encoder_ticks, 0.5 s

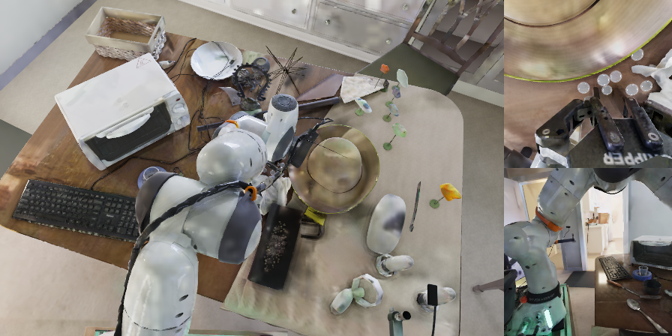R joints -20 43 -3 -94 4 138 -86, 634 -266 13, 1 -1 -100, -87 50 -1, 30. Camera 82 -193 1038, 46 1 -89, 3 -100 0
1823,2535,2009,977,2089,3621,1067,30

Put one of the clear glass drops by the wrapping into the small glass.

1823,2535,2009,979,2089,3621,1067,0
